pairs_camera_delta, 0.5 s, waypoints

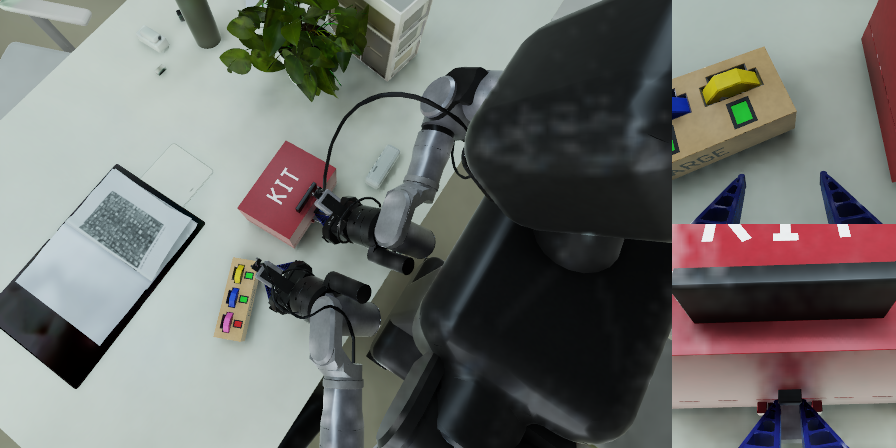R -42 -29 911, -66 -21 72, 51 -83 23, 14. L -151 125 861, -63 -18 76, 52 -82 23, 49. Camera 918, 0 -27 -96

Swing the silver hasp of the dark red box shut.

R: position x=+1 y=+1 z=+1 rotation rx=-0.3 ry=+0.4 rz=-0.2 grip=+12 | L: position x=+0 y=+0 z=+0 rotation rx=+0.0 ry=+0.0 rz=+0.0 grip=-1
